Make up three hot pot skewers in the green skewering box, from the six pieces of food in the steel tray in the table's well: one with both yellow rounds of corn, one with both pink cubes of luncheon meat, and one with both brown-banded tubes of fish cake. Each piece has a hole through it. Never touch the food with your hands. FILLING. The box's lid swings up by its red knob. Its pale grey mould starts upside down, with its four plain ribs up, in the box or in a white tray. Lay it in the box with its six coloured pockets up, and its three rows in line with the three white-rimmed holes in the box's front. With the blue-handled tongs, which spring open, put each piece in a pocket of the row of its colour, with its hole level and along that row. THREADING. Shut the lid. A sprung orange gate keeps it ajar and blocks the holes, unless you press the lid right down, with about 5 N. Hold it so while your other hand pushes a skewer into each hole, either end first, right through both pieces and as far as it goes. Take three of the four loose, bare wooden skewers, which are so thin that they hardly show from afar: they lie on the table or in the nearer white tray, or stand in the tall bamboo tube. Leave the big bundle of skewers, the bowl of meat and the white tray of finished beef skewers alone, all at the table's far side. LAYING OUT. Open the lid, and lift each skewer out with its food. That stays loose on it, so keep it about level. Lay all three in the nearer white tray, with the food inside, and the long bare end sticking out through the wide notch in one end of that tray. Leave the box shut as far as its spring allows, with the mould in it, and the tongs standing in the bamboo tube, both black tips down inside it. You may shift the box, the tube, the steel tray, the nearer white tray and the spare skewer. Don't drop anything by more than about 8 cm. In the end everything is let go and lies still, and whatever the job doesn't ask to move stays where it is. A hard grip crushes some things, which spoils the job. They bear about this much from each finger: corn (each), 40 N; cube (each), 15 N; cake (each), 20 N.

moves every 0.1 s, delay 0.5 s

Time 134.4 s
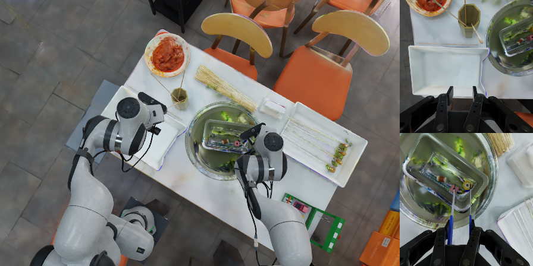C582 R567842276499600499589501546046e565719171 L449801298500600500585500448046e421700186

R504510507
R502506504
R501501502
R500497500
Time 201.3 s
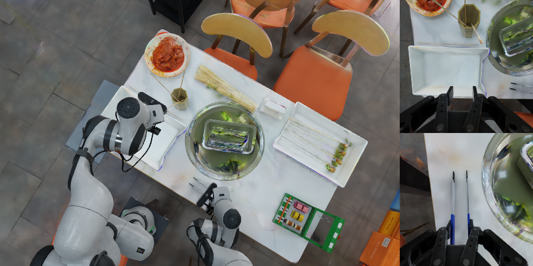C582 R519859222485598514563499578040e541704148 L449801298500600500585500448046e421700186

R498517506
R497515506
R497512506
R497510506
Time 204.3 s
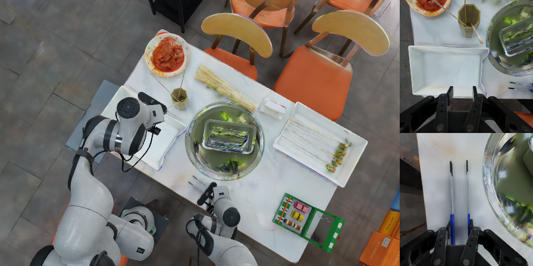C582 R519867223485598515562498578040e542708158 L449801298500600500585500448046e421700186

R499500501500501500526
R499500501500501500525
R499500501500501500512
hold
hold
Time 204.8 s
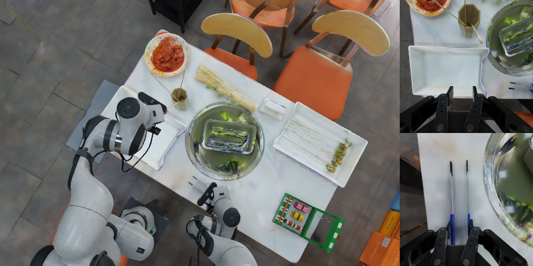C582 R519867223485598514562498578041e542708158 L449801298500600500585500448046e421700186

hold
hold
hold
hold
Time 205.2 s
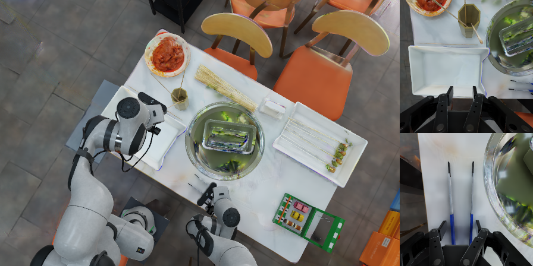C582 R519867223485598514562498578066e542708157 L449801298500600500585500448046e421700186

hold
hold
hold
hold
hold
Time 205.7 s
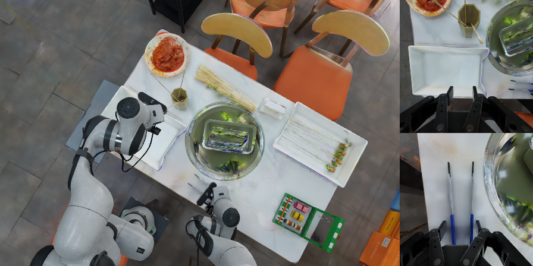C582 R519867222485598514563498578066e542708157 L449801298500600500585500448046e421700186

R499490501
R500481501
R501460500
R502443498499500500500
R516430491496506503491
R529425484492512505491
R544427479489517507492
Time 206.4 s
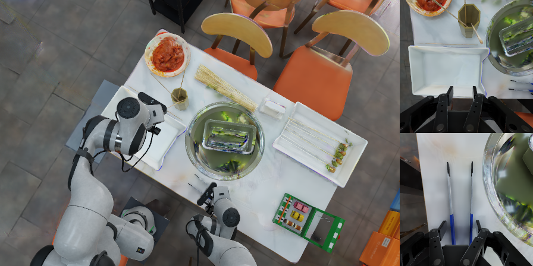C582 R519866223485598515563498578066e542707156 L449801298500600500585500448046e421700186

R554431477487521508500
R559437477486523508491
R560442479485524508490
R560447482483526509491
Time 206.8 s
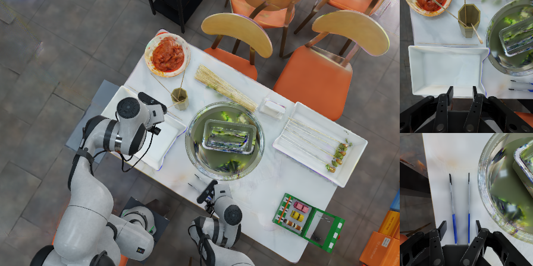C582 R520849224482598511567504574058e543702139 L449801298500600500585500448046e421700186

R561451484482527510500
R563458486481528511500
R565465487481528511500
R566473487480528511500
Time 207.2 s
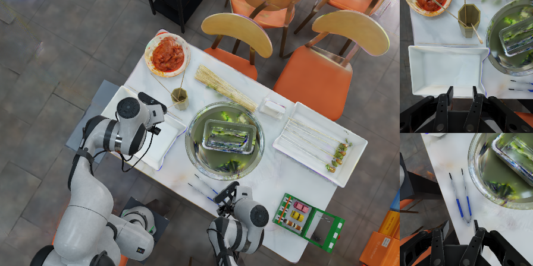C582 R533831217474597502579520558053e547699119 L449801298500600500585500448046e421700186

R566479488480528511500
R567486489479528511500
R568492490478528512500
R570495490477528512500
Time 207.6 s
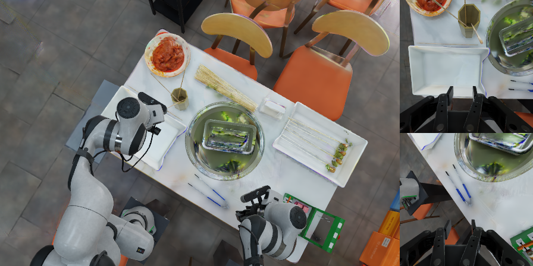C582 R549815210462592494588538529048e548699110 L449801298500600500585500448046e421700186

R571496491477528513500
R572496492477528513500
R571495492478529513500
R570494494479529514500
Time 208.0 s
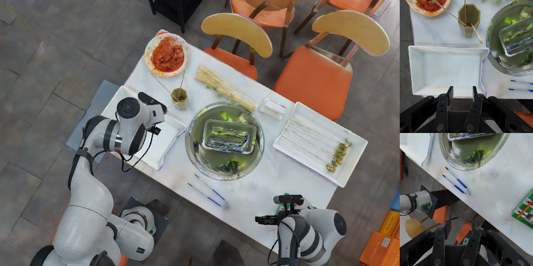C582 R567806203448585491585552494048e551699113 L449801298500600500585500448046e421700186

R569494495480530514500
R570495495480530515500
R571496495480530515500
R572502495480530515500
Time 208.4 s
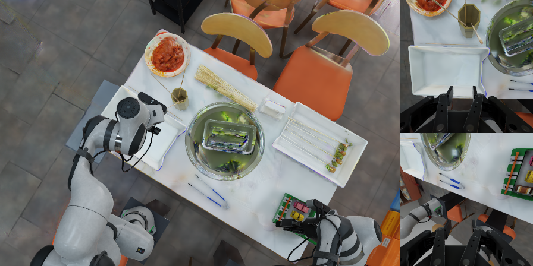C582 R588801196433574491568556453048e559700125 L449801298500600500585500448046e421700186

R573507494480530514500
R574516493480529514500
R574523492480529514500
R574532492480529514500
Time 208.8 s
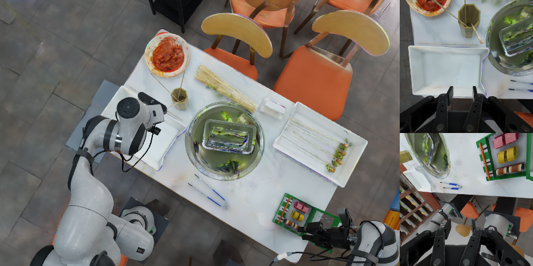C582 R605797190422563500541551425048e570703135 L449801298500600500585500448046e421700186

R573540491481529515500
R572548490482528514500
R570553489482527514500
R563552490484523512500
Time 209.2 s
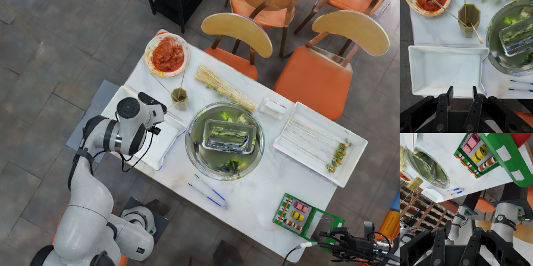C582 R621796186417554512512539409048e581709142 L449801298500600500585500448046e421700186

R555549491486520511500
R542545495490514508500
R531542498493510506500
R520538501497506503500
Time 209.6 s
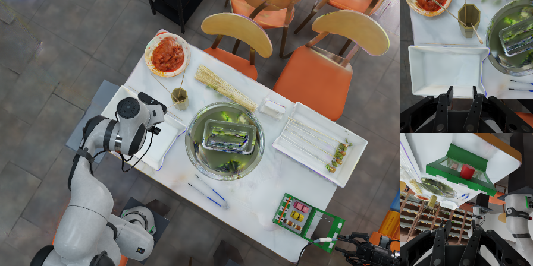C582 R642805182417546531475517405048e598721147 L449801298500600500585500448046e421700186

R513535503499503502500
R510528503
R510522503
R511518503
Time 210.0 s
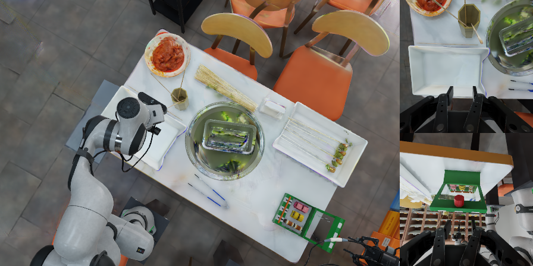C582 R653815179419543539458503409048e608731147 L449801298500600500585500448046e421700186

R511516503
R509514502
R506511501
R503507500
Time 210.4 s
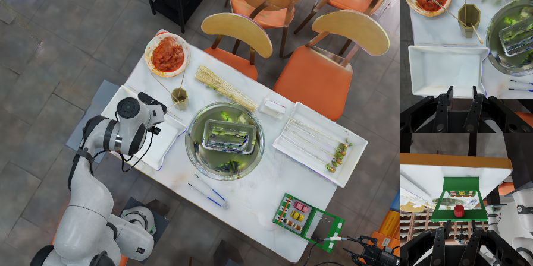C582 R655820178418542539456499410048e612736148 L449801298500600500585500448046e421700186

R501502500
hold
R499497501
R499497501
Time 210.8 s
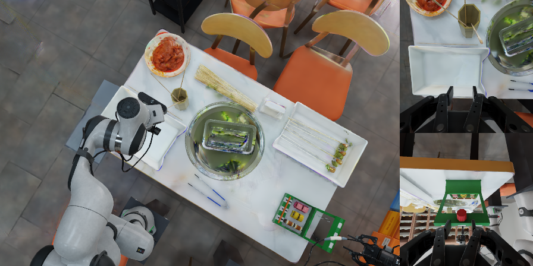C582 R657824179419542541455500411048e613738148 L449801298500600500585500448046e421700186

R498497501
R498498500
R497498500
R497498500
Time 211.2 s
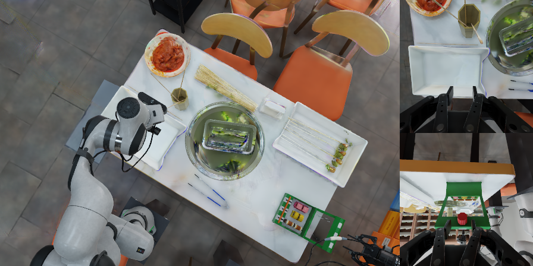C582 R658825179419542541455500411048e614740148 L449801298500600500585500448046e421700186

R497498500
R497498500
R497498500
R497499500
R497499500
R498500500
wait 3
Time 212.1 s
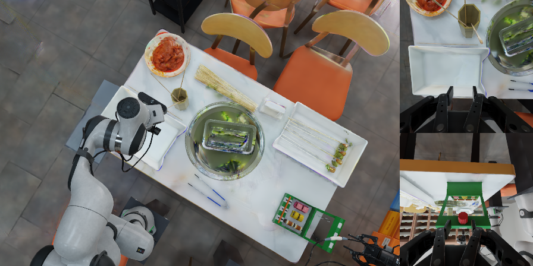C582 R658825179419542541455500411048e614740147 L449801298500600500585500448046e421700186

hold
hold
R494504502
R488507505
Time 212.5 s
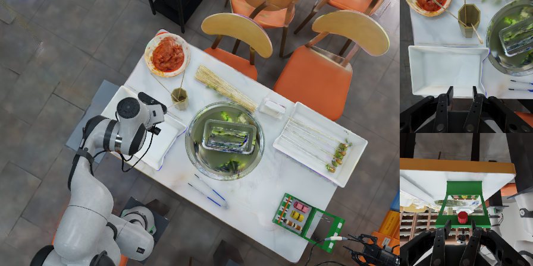C582 R657825180419542541455500411048e614739148 L449801298500600500585500448046e421700186

R487508505
R486508506
R486507505
R488506503
R489506502
R491505502
R492505501
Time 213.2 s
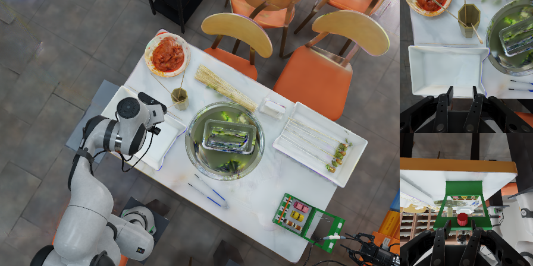C582 R655826181419541541454499411048e613738149 L449801298500600500585500448046e421700186

R492505502
R493505502
R495504501
R497503499
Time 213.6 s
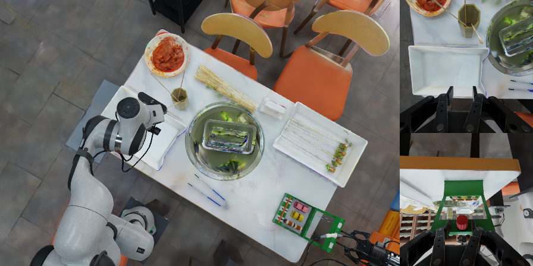C582 R651828183419541541454498411048e611736150 L449801298500600500585500448046e421700186

R499502498
R500501498
R501501498
R501501498
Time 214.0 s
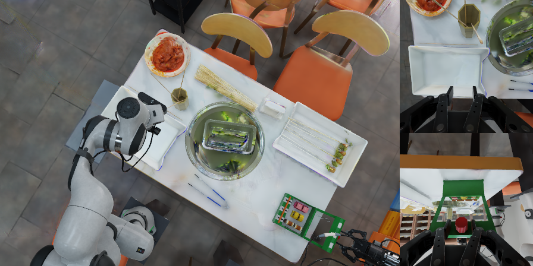C582 R649829184419541541454498411048e610735151 L449801298500600500585500448046e421700186

R501501498
R500501498
R500501498
R500501498
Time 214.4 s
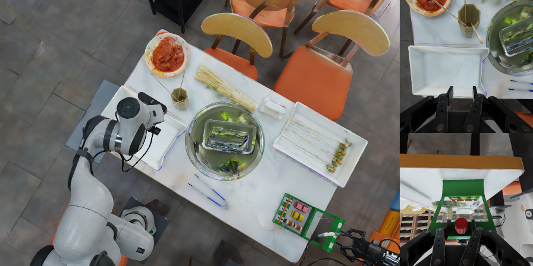C582 R648829184419541542454498411048e609735151 L449801298500600500585500448046e421700186

R500500498
hold
hold
R500500500500500500477
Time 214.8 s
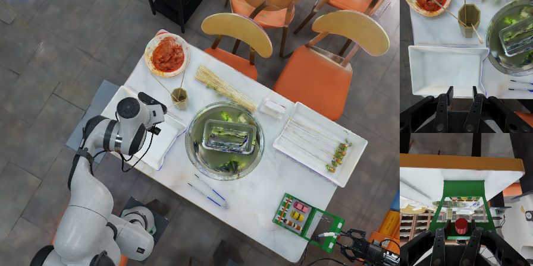C582 R649829184419542542454500411048e609735151 L449801298500600500585500448046e421700186

R500500500500500500477
R500500500500500500478
R500500500500500500495
hold
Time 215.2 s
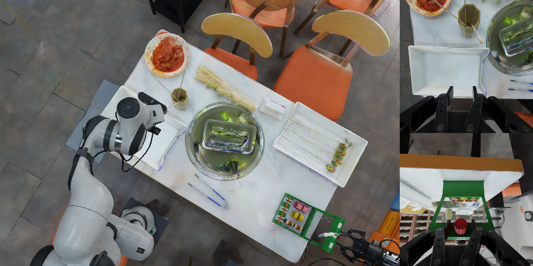C582 R648829184419542541455500411048e609735151 L449801298500600500585500448046e421700186

hold
hold
hold
hold
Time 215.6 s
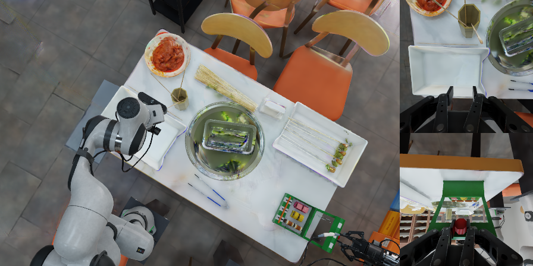C582 R648829184419542541455500411027e609734151 L449801298500600500585500448046e421700186

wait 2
R493495503499500498500
R487491506498500496500
R477487511496501494500
R468485516495501493500
R460484520495501493500
R453485524496501494500
R449489526496501495500
R448495526496502496500
R449502525495502496500
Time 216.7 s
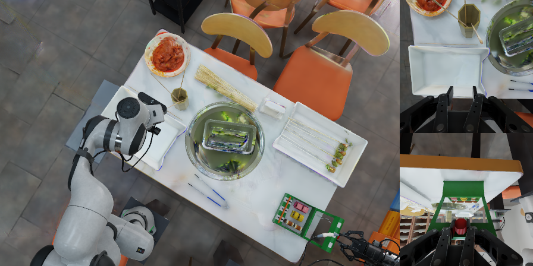C582 R647828184422548540455500411027e604729150 L449801298500600500585500448046e421700186

R451508524495502495500
R453514523494502494500
R456518522494502494500
R459523520493503493500
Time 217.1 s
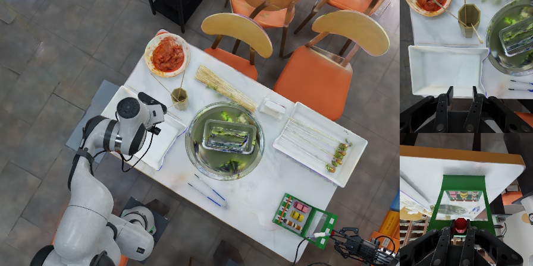C582 R639823189426556538456502410027e593718149 L449801298500600500585500448046e421700186

R463526518493503493500
R467528516493503492500
R471529514493504492500
R475531512493504492500
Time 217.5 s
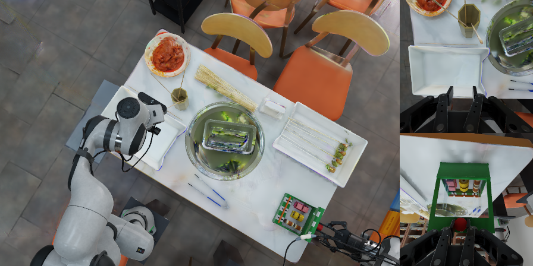C582 R626821195429561536456502410027e582710144 L449801298500600500585500448046e421700186

R478532510493504492500
R482533508493505492500
R487532506494505493500
R492526503495506495500
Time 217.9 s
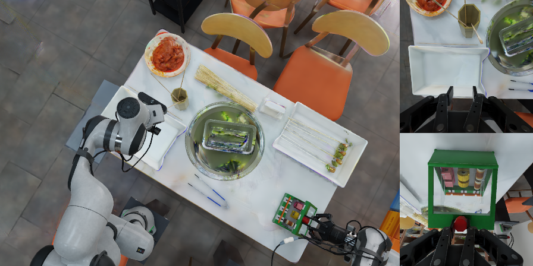C582 R612827202435569532458502409028e573705140 L449801298500600500585500448046e421700186

R496523501496506497500
R499520500497506498500
R501518499497506499500
R502517499497506499500
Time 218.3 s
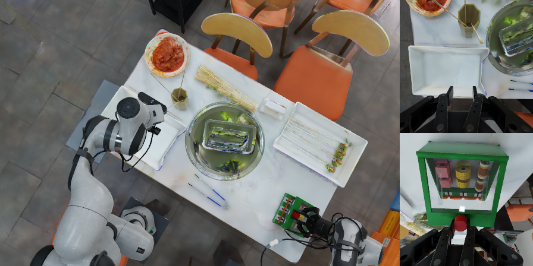C582 R605835206441575528459502409028e569704139 L449801298500600500585500448046e421700186

R503515498497506500500
R503515498497506500500
R503516498497506501500
R503517497497506500500
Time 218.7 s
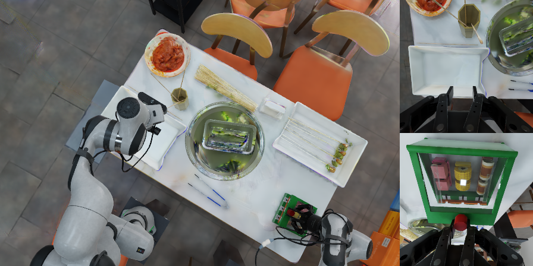C582 R602840207445580526459502409028e568704140 L449801298500600500585500448046e421700186

R503518497497506500500
R504517497497506501500
R505514497497506502500
R505512496498506502500
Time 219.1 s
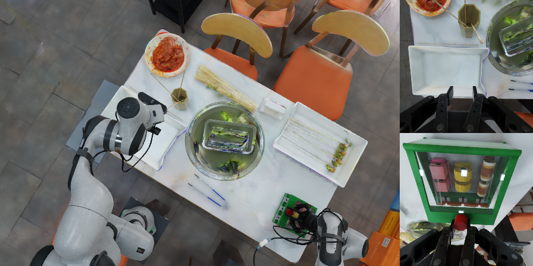C582 R601842208448581526459502409028e567704141 L449801298500600500585500448046e421700186

R506512496498506503500
R506511496498506503500
R506511496498506503500
R506511496498506503500
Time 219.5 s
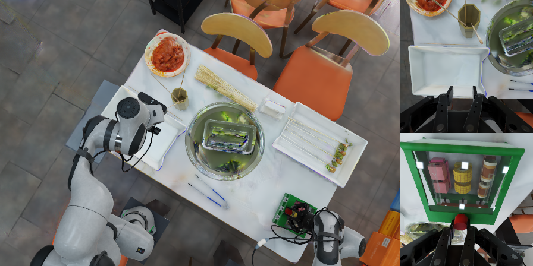C582 R601844208449582525459503409028e567704141 L449801298500600500585500448046e421700186

R506511496498505502500
R506511496498505502513
R506511496498505502513
R506511496498505502513
R506508498498505502500
R507505502499505502500
R506502503500503501500
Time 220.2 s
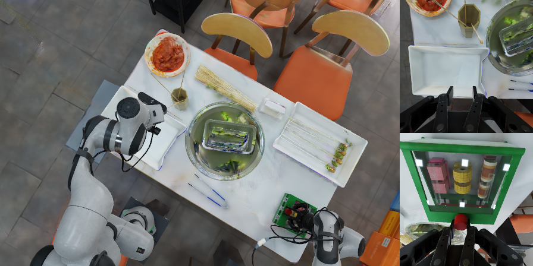C582 R601845208449582525458502409027e567704142 L449801298500600500585500448046e421700186

R505501504
R504501504
R503500505
R501499505
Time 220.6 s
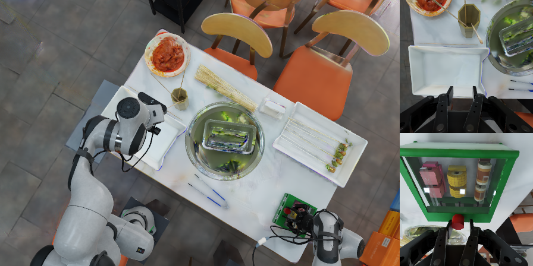C582 R601847206449582525456501410040e568704143 L449801298500600500585500448046e421700186

R499496504500494501500
R498494503501487500500
R498492501501479500500
R499493497500473499500
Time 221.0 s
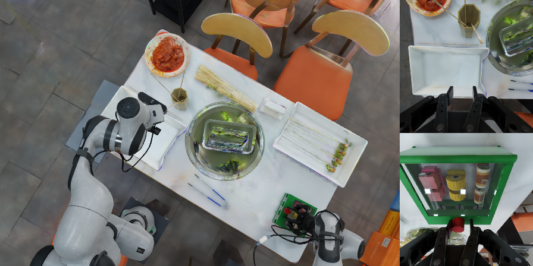C582 R602848206449582526454500411040e568705144 L449801298500600500585500448046e421700186

R499495495499471498500
R500498495499470498500
R499500495499469498500
R499501495500469498500
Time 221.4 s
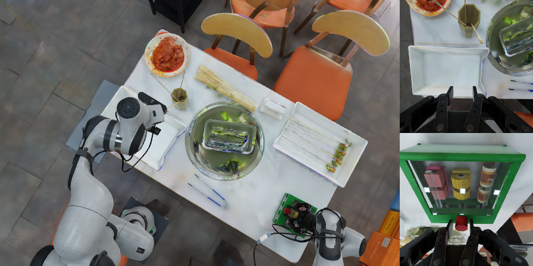C582 R602847208448582525458501409040e569705145 L449801298500600500585500448046e421700186

R500502495500469498500
R501501495499469498500
R501500494499469498500
R502500495499469498500
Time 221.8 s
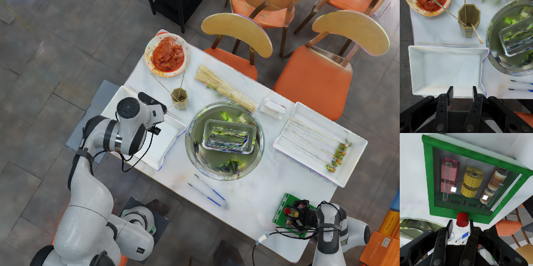C582 R602845208444582511483502401040e570707148 L449801298500600500585500448046e421700186

R502499495500468499500
R502499494499468499500
R503499494499469499500
R503499494499469498500
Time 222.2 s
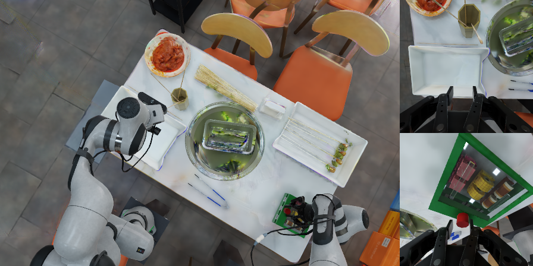C582 R602845207445583496512503401040e570709153 L449801298500600500585500448046e421700186

R503498494500469498500
R503498494500469498500
R503497494500469498500
R504496494499469498500
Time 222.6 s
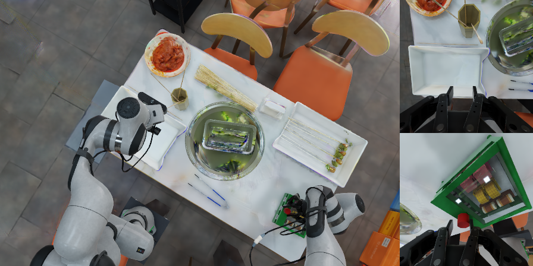C582 R601846207450584481541503409040e570710157 L449801298500600500585500448046e421700186

R504496495499469498500
R504497495499469498500
R504497496499471498500
R505497496500473498500
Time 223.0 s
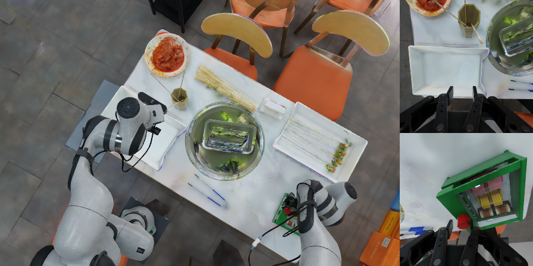C582 R602846207459585468565503424040e569711159 L449801298500600500585500448046e421700186

R506497497500477498500
R506497497501480498500
R505500497501483498500
R505504496501484498500
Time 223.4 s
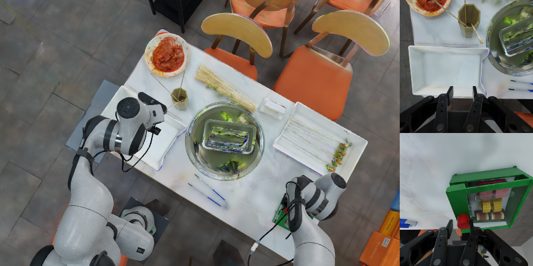C582 R602846206471586458584502446040e567711160 L449801298500600500585500448046e421700186

R504508495501486499493
R503510494501489499493
R502510494500491499493
R500510495500493499500
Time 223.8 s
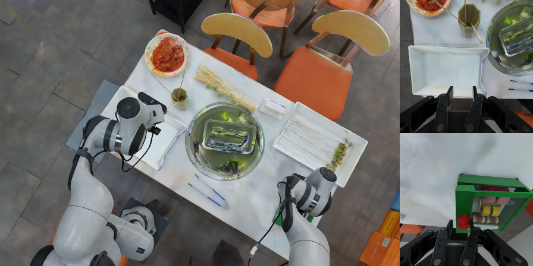C582 R602846207481586452594501466040e565712161 L449801298500600500585500448046e421700186

R499510496500494499500
R499512496500495499500
R499511496500496499500
R500510496500496499500
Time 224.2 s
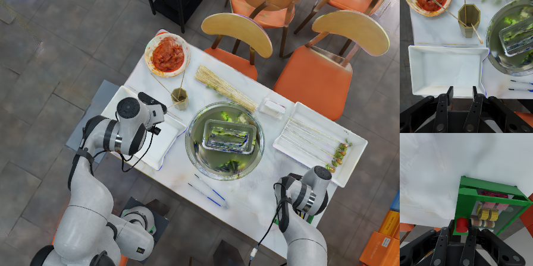C582 R603848207486586451596501474033e564712162 L449801298500600500585500448046e421700186

R500509496501496499500
R500507496501496499500
R500507496501496499500
R500506496500496499500
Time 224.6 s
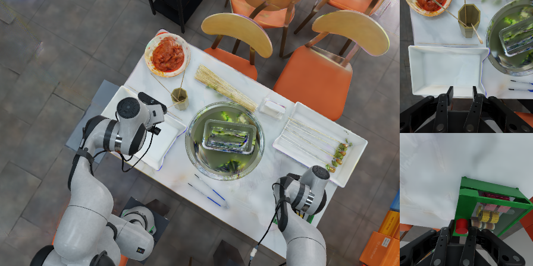C582 R603850207487586451597501475033e565712162 L449801298500600500585500448046e421700186

R500505496500497499500
R500505496
R500505496
R500505496
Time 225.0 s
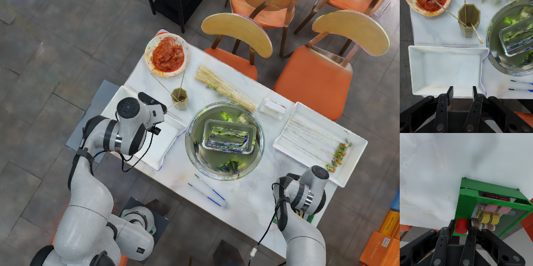C582 R603850207487586451597501476033e565713163 L449801298500600500585500448046e421700186

R500506496
R500506496
R500506496
R500506496
R500506496
R500506496
R500506496
R500506496
R500515496
R500516496
R500517496
R500517496
R500516496
R500516496
R500516496
R500516496
R500516496
R500516496
R500515496
R500515496
R500515496
R500515496
R500514496
R500514496
R500514496
R500514496
R500513496 L502491502500501501500
R500513496 L505482504500502502500
R500513496 L511462509499504505486
R500513496 L515444512497505507486
R500512496 L522432519496508511474
R500512496 L526429527495510515486
R500512496 L537444539493514521488
